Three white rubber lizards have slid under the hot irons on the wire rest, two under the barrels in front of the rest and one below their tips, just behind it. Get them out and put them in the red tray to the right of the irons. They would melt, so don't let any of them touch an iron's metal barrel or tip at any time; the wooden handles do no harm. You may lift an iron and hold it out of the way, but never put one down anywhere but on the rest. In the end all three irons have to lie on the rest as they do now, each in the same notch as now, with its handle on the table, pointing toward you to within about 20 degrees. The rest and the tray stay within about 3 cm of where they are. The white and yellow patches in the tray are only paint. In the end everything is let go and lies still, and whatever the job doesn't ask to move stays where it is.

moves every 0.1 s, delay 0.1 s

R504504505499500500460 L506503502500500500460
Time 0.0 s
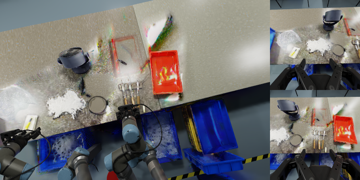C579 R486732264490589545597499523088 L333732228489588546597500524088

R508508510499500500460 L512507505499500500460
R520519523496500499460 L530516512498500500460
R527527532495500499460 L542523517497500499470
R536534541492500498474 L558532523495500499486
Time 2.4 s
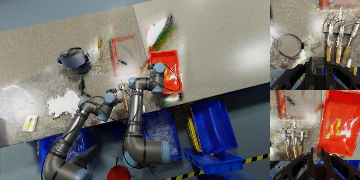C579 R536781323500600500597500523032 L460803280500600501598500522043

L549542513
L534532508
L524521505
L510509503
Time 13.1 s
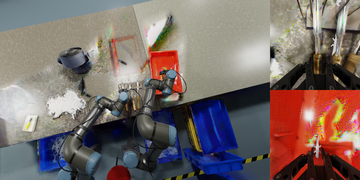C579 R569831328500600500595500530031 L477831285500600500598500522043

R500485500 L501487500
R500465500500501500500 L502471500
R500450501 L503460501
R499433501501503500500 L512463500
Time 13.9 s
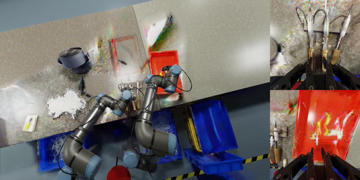C579 R567799327500600499597500526032 L486817285500600500597500522043

R476442490501503500500 L526503499
R480461491 L511501499
R485472494 L505501499
R493487497
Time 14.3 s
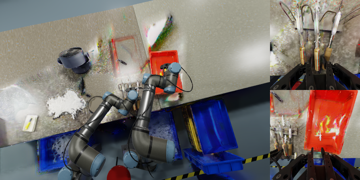C579 R560781323500600500597500523032 L494818285500600500597500522043

R496493499
R499498500
R499498500
R500498500
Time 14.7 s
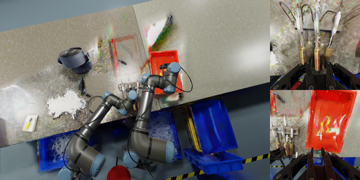C579 R559779323500600500597500523032 L494818285500600500597500522043

hold
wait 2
L500507501
L500515502
L500526503500499500500
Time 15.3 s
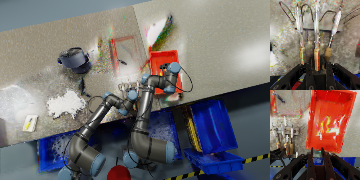C579 R559779323500600500597500523032 L495819286500600500597500522043

L499531502
L499529501
L499524500
L499514500500500501460
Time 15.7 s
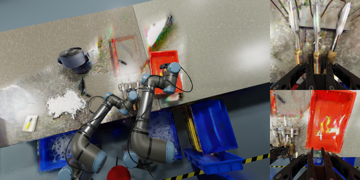C579 R559779323500600500597500523032 L495829286500600500597500523043

L499507500500500501460
L499502500500500500460
L499500500500500500471
L500500500500500500471
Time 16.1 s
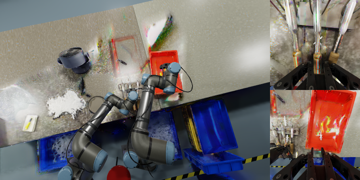C579 R559779323500600500597500523032 L495832286500600500597500523029

L499500500500500500471
hold
hold
hold
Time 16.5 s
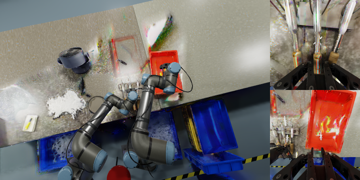C579 R559779323500600500597500523032 L495832286500600500597500523029

hold
L500493499
L500485499
L501469495
L503456492
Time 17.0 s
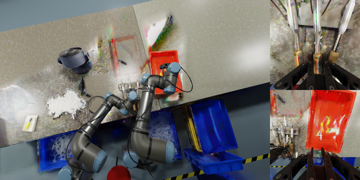C579 R559779323500600500597500523032 L494829286500600500597500523029

R493503498 L500449484
R487505496 L497450480
R469513491500501500500 L477464480
R457519487500503500500 L460478482
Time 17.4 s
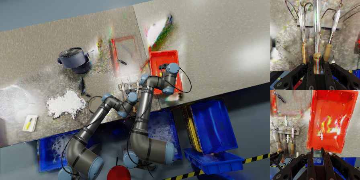C579 R557779322500600500597500523032 L494815281500600500597500523029

R441526483499504500500 L438491484
R436527481500505500500 L430494484
R432529480500505500500 L423497484
R432528480500505500500 L423497485
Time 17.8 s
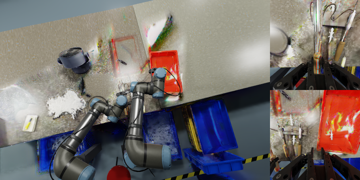C579 R536788315500600500598500518032 L472810274500600500597500523029

R433529480499505500500 L424498485
R433529480500505500500 L424497485
R436535482500504500500 L429497485
R438540484500504500500 L434498486
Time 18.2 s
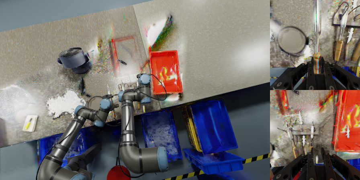C579 R512799308500600500599500511032 L445809267500600500597500523029

R448546490 L453498490
R457549493 L467498494
R474539498 L487498498
R484528498 L494499499
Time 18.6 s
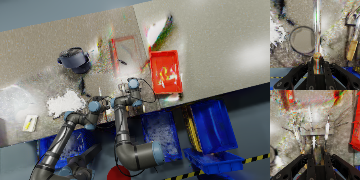C579 R494814304500600500600500509032 L429809264500600500597500523029

R494513500
R497507499
R499503499
R500502499
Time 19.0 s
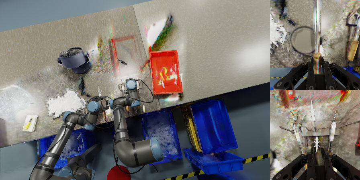C579 R491819304500600500600500509032 L428809264500600500597500523029

R500502499
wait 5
R500506500
R500511500
R500521501
R501527501500499500500
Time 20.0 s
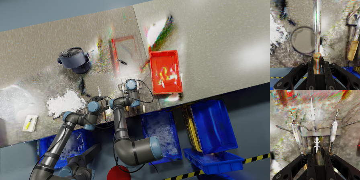C579 R491822304500600500600500509032 L428809264500600500597500523029

R501528501
R501524500
R500516500
R500512500
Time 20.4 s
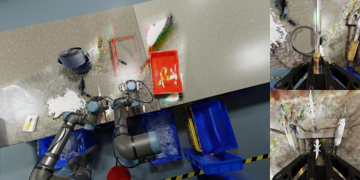C579 R491830304500600500600500509032 L428809264500600500597500523029

R500505501500500500468
R500503501500500500468
R500500501501500500469
R500500501501500500483
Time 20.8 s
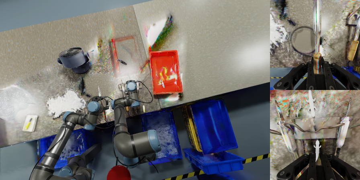C579 R491833304500600499600500509017 L428809264500600500597500523029

R500500500500500500494
R500499500500500500494
R500499501500500500495
R500492500
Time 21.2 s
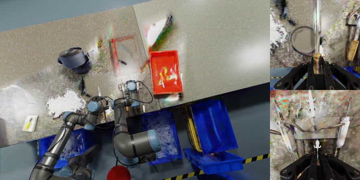C579 R491833304500600500600500509006 L428809264500600500597500523029

R500484500
R504468488
R508457477
R517448464
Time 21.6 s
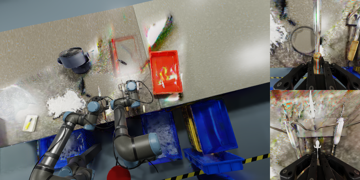C579 R492826301500600500600500509006 L428809264500600500597500523029

R523447461
R541456469
R554464480
R568478501
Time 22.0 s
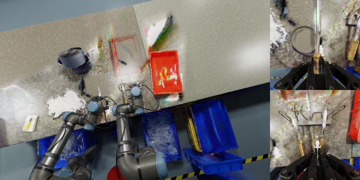C579 R503809290500600500600500509006 L428809264500600500597500523029

R571483515
R572492530
R570495534
R569497538
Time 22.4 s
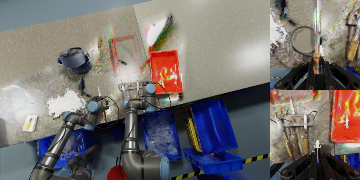C579 R528803296500600500600500509006 L428809264500600500597500523029

R569497538
R569498538
R568498538
R568498538
